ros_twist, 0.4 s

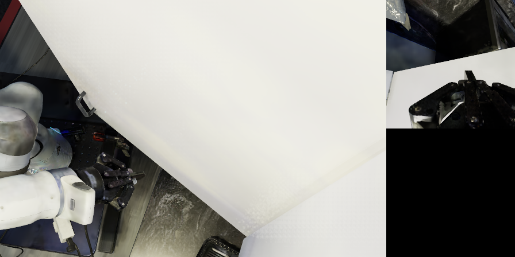R 377 -120 522, 64 37 -67, -52 86 -1, 0. Camera 519 -290 1517, -4 28 -96, 99 13 0

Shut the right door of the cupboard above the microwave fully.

twist: {linear: {x: 0.016, y: -0.006, z: -0.005}, angular: {x: 0.02, y: -0.03, z: 0.02}}
gripper: {position: 0.000}
